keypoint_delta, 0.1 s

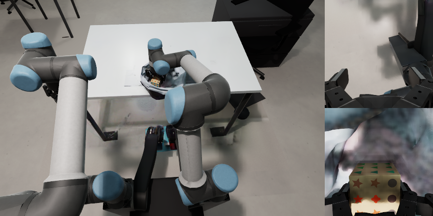R -37 922 803, 0 100 0, 94 0 -33, 54. L -398 666 452, -1 99 -15, 98 -2 -18, 85. Camera 970, 0 84 54, 100 0 0

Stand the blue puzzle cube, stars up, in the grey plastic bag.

R500487500479499507521499492 L500500500
